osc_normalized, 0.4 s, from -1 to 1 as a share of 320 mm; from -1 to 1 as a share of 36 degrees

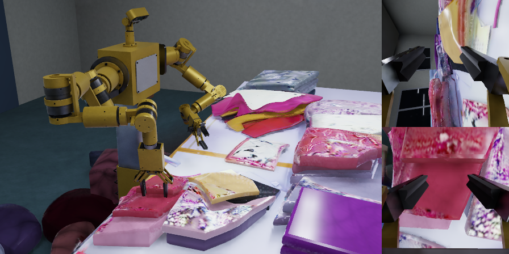R 323 -547 130, -6 23 -97, 97 25 -1, 69. L 349 -18 144, 60 -78 -16, -11 11 -99, 61. Camera 903 -1735 877, -32 88 -34, 94 35 0

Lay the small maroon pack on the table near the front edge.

[0.012, -0.048, 0.053, 0.000, 0.000, 0.000, -0.55, -0.011, -0.053, 0.003, 0.004, 0.004, -0.059, -0.36]
